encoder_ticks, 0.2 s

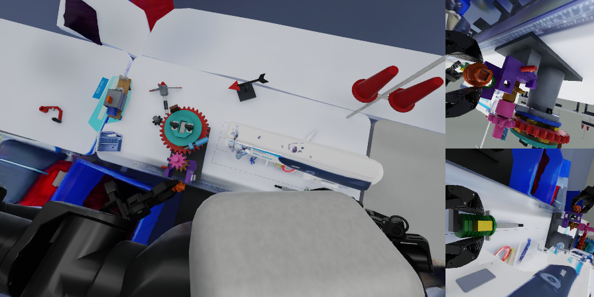R joints 19 -43 3 -67 -9 -57 68, 220 -271 27, 16 87 -47, 96 -3 27, 38. L joints 16 85 -77 -118 138 -13 -60, 137 222 93, 70 -67 -25, 36 2 93, 40. Camera 149 58 863, 20 5 -98, 24 -97 0
2268,1556,2087,1284,1942,1402,2822,38,2228,3019,1173,708,3617,1896,1370,40

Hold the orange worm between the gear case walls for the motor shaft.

2268,1556,2087,1284,1942,1402,2822,24,2221,3023,1178,707,3621,1901,1377,27
